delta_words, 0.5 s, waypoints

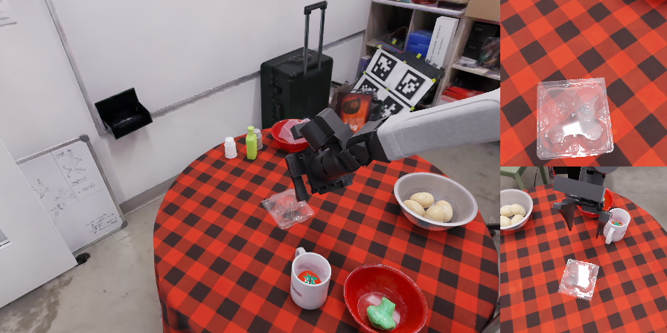R 123 536 556, -24 75 61, 93 0 37, 74. Camera 699, -3 63 78, 100 5 0

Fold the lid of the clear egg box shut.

done
